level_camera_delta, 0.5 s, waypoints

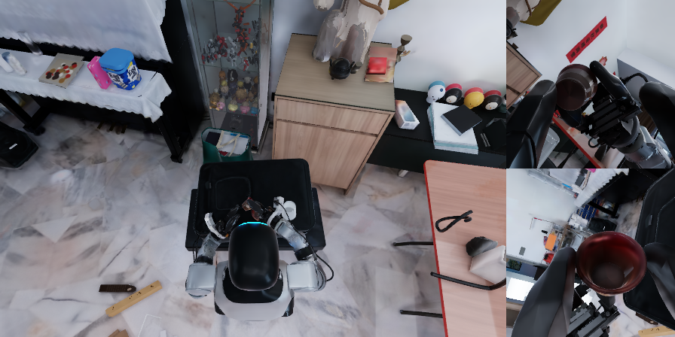R -21 964 437, -75 9 65, 38 87 32, 48. L -80 966 404, 66 -52 54, 5 -69 -73, 60. Camera 1846, -1 85 53, 100 2 0

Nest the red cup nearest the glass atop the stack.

R509526506530474463488 L486489494500499500501
